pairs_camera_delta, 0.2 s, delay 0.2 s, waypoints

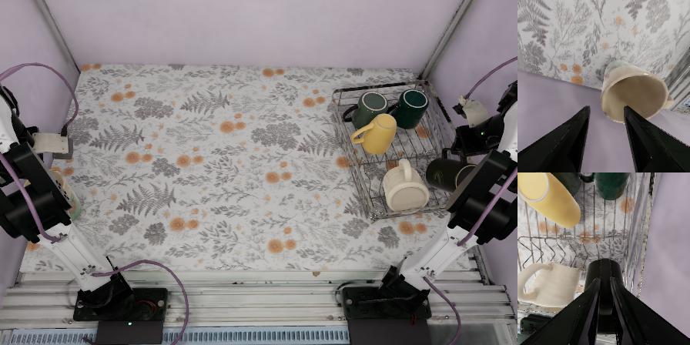R 489 -57 939, -12 25 96, 98 -15 16, 15. L -509 -8 887, -7 52 85, 30 82 -48, 49. Camera 939, 4 -51 -86

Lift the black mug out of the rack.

R: position x=+4 y=-10 z=-23 rotation rx=+1.5 ry=+0.8 rz=-0.2 grip=-15 | L: position x=+1 y=-11 z=-5 rotation rx=+1.7 ry=+0.5 rz=-0.2 grip=+1
